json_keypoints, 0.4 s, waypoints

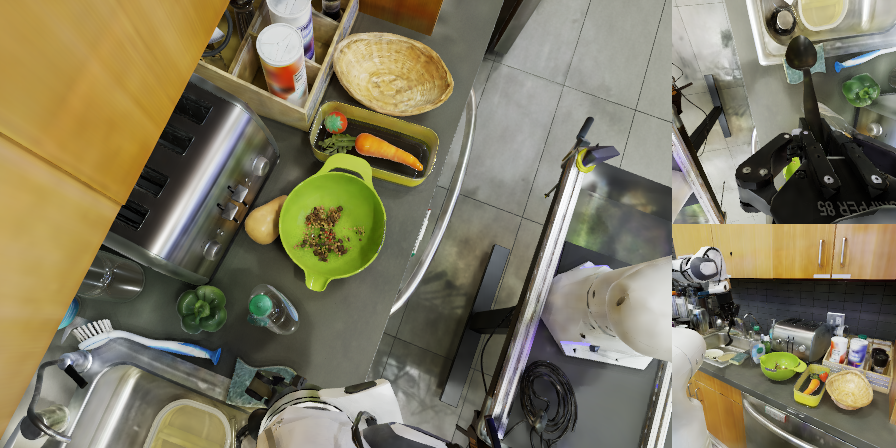R 431 292 249, 15 -6 -99, 98 -15 15, 18. Camera 416 204 871, 8 -21 -97, -93 -36 0
{"arm": {"points": [413.6, 300.0, 367.1, 412.4, 295.1, 245.7, 449.7, 289.3, 251.6]}}

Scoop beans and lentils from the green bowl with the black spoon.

{"arm": {"points": [389.4, 238.0, 372.1, 391.0, 242.4, 251.8, 410.7, 239.7, 253.6]}}
